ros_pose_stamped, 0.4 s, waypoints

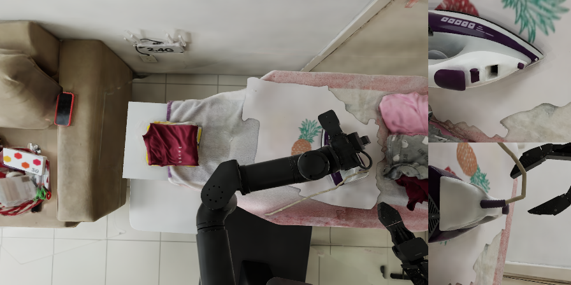R 314 -275 153, 78 45 -43, 50 -87 -1, 0. L 491 -125 164, 5 -46 -89, 51 -75 42, 75. Camera 401 325 1089, 4 0 -100, 16 -99 0
right_pose: {position: {x: 0.3138, y: -0.2750, z: 0.1527}, orientation: {x: -0.817, y: -0.215, z: -0.516, w: 0.140}}
right_gripper: {position: 0.0000}
left_pose: {position: {x: 0.4915, y: -0.1250, z: 0.1643}, orientation: {x: 0.934, y: 0.265, z: -0.041, w: 0.236}}
left_gripper: {position: 0.0746}

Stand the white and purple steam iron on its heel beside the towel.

right_pose: {position: {x: 0.3139, y: -0.2751, z: 0.1528}, orientation: {x: -0.817, y: -0.216, z: -0.516, w: 0.140}}
left_pose: {position: {x: 0.4912, y: -0.1474, z: 0.1179}, orientation: {x: 0.935, y: 0.262, z: -0.047, w: 0.236}}
left_gripper: {position: 0.0758}
